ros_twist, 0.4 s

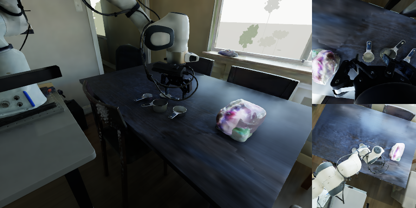R 542 -410 138, 2 -1 -100, -23 97 -2, 88. Camera 51 -855 482, 55 66 -50, 77 -64 -1

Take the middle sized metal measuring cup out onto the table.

twist: {linear: {x: 0.000, y: 0.001, z: -0.001}, angular: {x: 0.00, y: 0.01, z: 0.00}}
gripper: {position: 0.088}
